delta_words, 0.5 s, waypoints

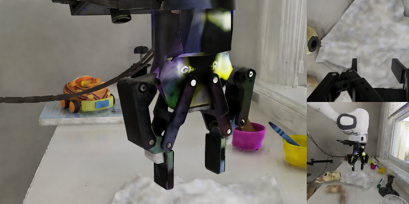R 35 149 344, 0 100 0, 83 0 55, 59. Camera 220, 0 23 97, 100 0 0

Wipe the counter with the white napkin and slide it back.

R right 2 down 57 tipaway 0 close 1
